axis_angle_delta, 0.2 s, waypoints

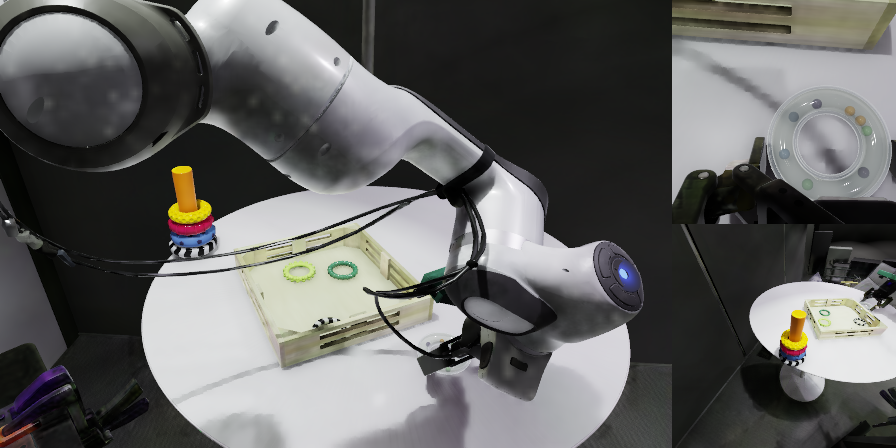R 663 -221 6, 15 57 -81, 97 -26 -1, 88. Camera 183 -484 522, 60 64 -47, 73 -68 0

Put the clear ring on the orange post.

position: -0.1 -0.1 0.1; rotation: -0.72 0.06 0.69 0.1; gripper: 6.2
